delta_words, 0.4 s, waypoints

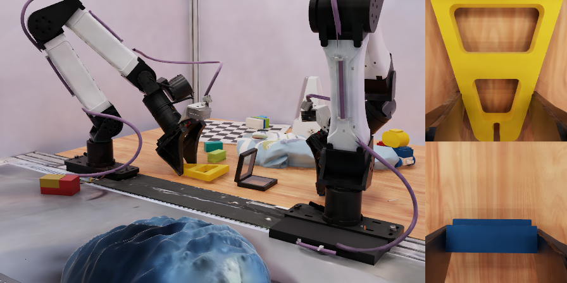R 243 334 1039, -54 75 38, 56 -2 83, 63. L -62 347 1203, 58 75 -34, -50 0 -87, 53. Camera 365, 0 23 97, 100 0 0

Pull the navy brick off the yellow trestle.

R left 4 down 2 near 5 tipleft 2 close 41 L left 3 down 2 near 1 tipleft 1 close 40
